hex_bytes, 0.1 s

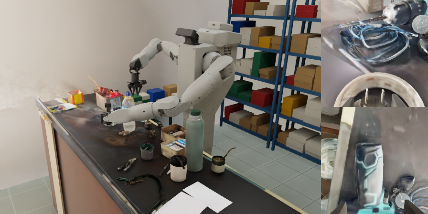R -190 667 2115, 1 97 -24, -68 -17 -72, 50. L -367 792 1940, -16 35 92, 98 0 18, 32. Camera 844, 0 34 94, 100 0 0

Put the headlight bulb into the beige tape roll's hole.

8008008008008008007117E67FA809800800800B95
